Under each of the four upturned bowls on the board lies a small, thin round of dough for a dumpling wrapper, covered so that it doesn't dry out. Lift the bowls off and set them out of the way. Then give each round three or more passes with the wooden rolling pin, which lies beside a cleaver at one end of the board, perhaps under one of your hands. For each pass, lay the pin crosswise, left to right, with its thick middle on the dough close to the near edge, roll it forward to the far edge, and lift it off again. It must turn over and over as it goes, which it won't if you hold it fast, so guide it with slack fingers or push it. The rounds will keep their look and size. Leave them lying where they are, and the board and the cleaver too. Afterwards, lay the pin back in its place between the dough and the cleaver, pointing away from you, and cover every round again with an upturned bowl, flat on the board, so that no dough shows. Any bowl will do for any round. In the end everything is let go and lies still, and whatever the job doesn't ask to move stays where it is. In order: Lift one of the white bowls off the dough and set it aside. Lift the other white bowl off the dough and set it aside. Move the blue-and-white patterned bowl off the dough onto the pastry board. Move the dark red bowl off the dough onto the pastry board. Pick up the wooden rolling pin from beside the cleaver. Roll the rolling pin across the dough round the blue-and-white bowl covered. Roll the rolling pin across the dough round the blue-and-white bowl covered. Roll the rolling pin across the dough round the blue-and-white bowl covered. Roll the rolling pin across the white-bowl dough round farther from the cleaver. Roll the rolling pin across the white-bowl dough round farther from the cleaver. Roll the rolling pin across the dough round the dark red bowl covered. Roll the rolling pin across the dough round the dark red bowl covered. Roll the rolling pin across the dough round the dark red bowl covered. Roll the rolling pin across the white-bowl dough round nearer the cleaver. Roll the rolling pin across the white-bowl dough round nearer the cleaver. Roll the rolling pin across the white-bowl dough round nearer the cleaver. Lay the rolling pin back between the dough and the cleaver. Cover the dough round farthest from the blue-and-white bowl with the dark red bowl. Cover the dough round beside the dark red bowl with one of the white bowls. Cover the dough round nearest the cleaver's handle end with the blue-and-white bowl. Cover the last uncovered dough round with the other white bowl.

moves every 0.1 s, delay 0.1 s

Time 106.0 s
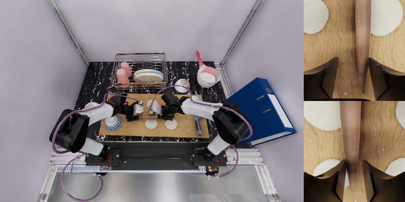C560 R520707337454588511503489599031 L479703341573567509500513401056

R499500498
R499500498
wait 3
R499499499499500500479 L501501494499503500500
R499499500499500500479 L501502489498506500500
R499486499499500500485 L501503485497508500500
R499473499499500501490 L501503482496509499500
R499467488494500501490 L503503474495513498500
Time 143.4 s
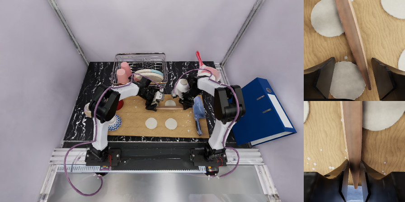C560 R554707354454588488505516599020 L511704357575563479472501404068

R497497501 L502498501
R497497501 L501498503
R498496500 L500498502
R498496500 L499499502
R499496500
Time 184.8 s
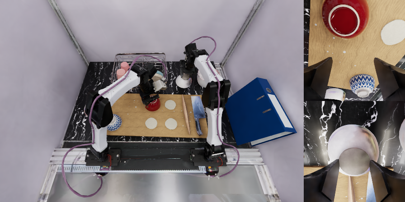C560 R559684406502590543600500497055 L490681357525597506532498405078

R477485466 L464501490502482499500
R469486458 L462502489501482499500
R472479469504500502490 L472501493501486500500
R472475477508502503490 L472500493501486499500
R475477479509503503490 L471502491501486500500
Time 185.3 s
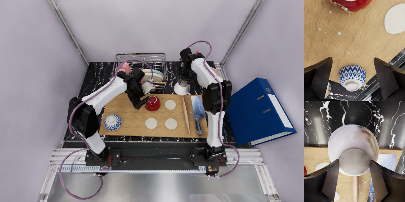C560 R552685392503594535600497500055 L477681352525596513548499412078

R474484470507503502490 L463504486500484500500
R479486476506503502490 L470502490500487500500
R474485476506502503490 L470501491500487500500
R474485476507503503490 L470503490500486500500
R474487469506503502490 L463506485499484500500
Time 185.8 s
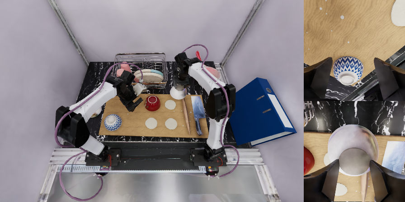C560 R545683381503593537600497500055 L466681347525595518560500420078

R478487475505503502490 L470504489499487501500
R476489475505503503490 L469502489500486500500
R477493474505504503490 L467503487499486500500
R478498469504504502490 L461507483498484501500
R482504476504503502490 L461506482498484501500
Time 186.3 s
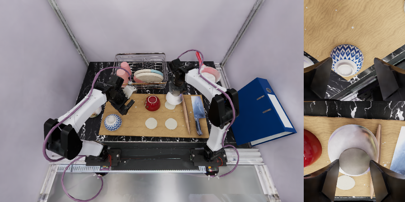C560 R537683370503592538600497499055 L454681342523594524572500431078

R486507488505503503490 L466506483498487500500
R492509499506504503490 L469508484497489500500
R495509503505504502490 L473508486496491500500
R495504504505503502490 L481507489496494500500
R495503505505502502490 L487508490495496500500
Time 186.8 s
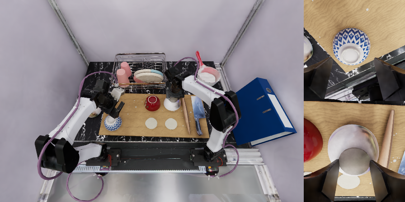C560 R534688363503592538600497499055 L441682338519594530583501444078

R496505503505502502490 L491510490495497500500
R497507502504502502490 L492511491495498500500
R496506501503502501490 L493511492496498500500
R495504503504502502490 L493510494497498499500
R495503504504502502490 L493509495498497499500
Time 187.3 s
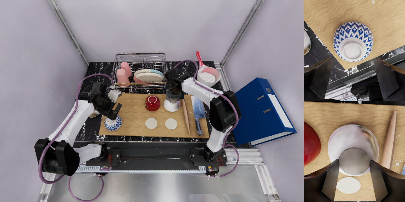C560 R534692364503592539600498498055 L438684335517594529585500448078

R496506502503501501490 L493508496498497499500
R496503501 L496506498
R496501502503501501490 L498505499
R496500502 L500504499497500499500
R497500501 L500504498497501499500
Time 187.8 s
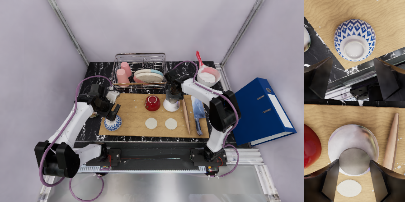C560 R534694364502591541600498498055 L436686335517594530587501451078

R497499500 L500504498497501499500
R497499500 L500504498497501499500
R497498500 L500504498497500499500
R497498500 L500504498497500500500
R498497500 L500504498497500500500
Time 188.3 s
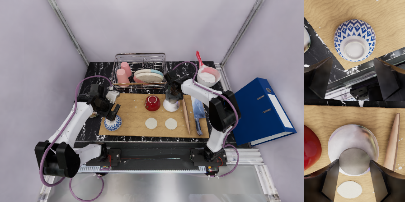C560 R533694364503591541600498498055 L436686335517594530587500451078

R499497500 L500502498
R500498500 L500501498
R500498500
R500497500
R500497500
R500498500
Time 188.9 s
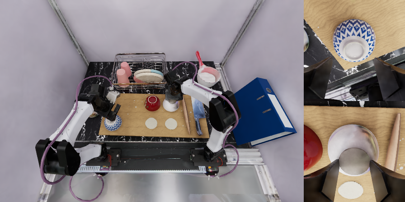C560 R533694364502591542600499497055 L436687335517594528587499451078

hold
hold
hold
hold
hold
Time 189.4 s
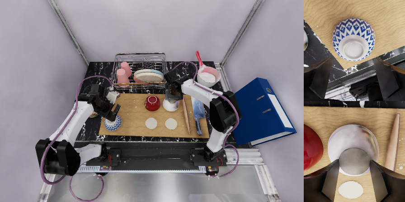C560 R533693364502590543600499497055 L436687334517595528587498451078

hold
R500503500 L500507500500500500485
R500504500 L500513500500500500485
R500505500 L500515500500500500489
R500506500 L500515503
R500507500 L501512507
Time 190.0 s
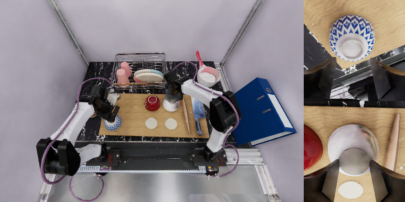C560 R533694364502591542600499497055 L436690332517595525587497451063

R499508501 L501512507503500500500
R499507501 L501509507503500500500
R499505501 L501509507503500500500
R499505501 L501509507503500500500
R499504501 L501510506
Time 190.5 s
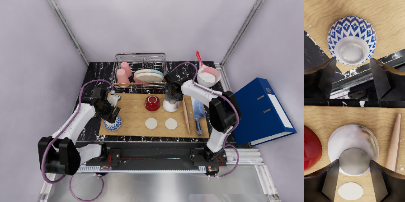C560 R533695364502590543600499497055 L436694332517595525587498451063

R500504500 L501508506
R500504500 L501505506
R500504500 L501502507
R500504500 L501502506
R500504500 L500502505
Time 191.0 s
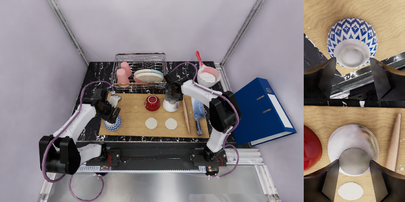C560 R533695364502590543600499497055 L436695333517595526587498451063

R500504500 L500502505
R499504500 L500502504
R500504500 L500501503
R500504500
R500504500
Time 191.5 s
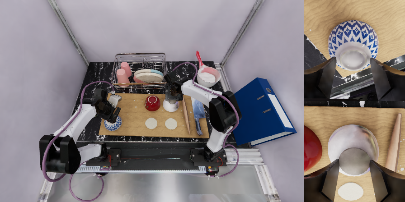C560 R533695364502590543600499497055 L436696334517595527587498451063

R499503500
R500503500
R500503500
R500503500499500500523 L500501498500500500471
R500503500499500500523 L500502498500500500471
R500503499499500500520 L500502498500500500479
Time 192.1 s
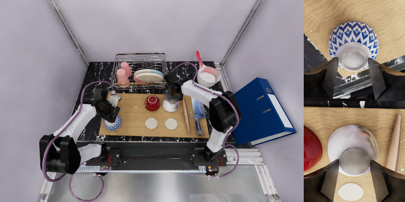C560 R533695365502590544600500497066 L436696334517595528587498451052

R501503497 L500502499500500500486
R502489496497500499500 L500502499500500500486
R502475496497500499500 L500502499500500500486
R509462496 L500498499
R516452499 L500494499
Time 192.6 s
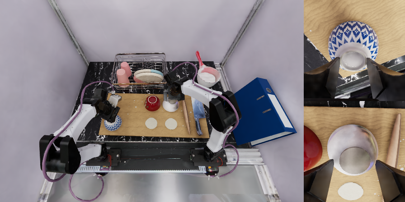C560 R533694365502590543600499497077 L436696334517595528587498451049

R520455496 L500491499
R533460494 L500482499
R542462494 L501473499
R548465494 L501464500
R538472493 L502464504
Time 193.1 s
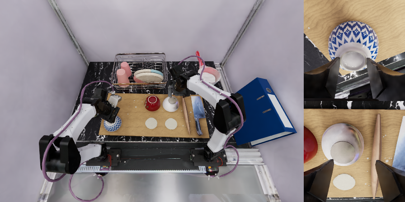C560 R541684365504591542600498495077 L436694333517595525587497451049

R537479489499497501500 L512468504
R537483488498496501500 L523473500
R543483488498496501500 L533474499
R537482490499497501500 L527475501503498500490
R536480490500496501500 L529479503503495500490
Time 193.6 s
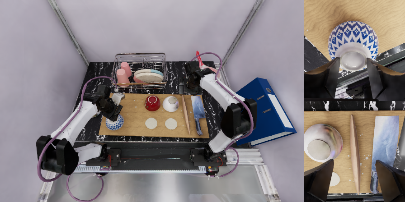C560 R557679365505591542600498493077 L443688332518595524585497447049

R535480489500495502500 L532484504503494500490
R542480488499496502500 L541486503502495500490
R536482488499497502500 L534487505503495499490
R528483488500496502500 L535486508504494499490
R521484489500494502500 L537485510506493499490
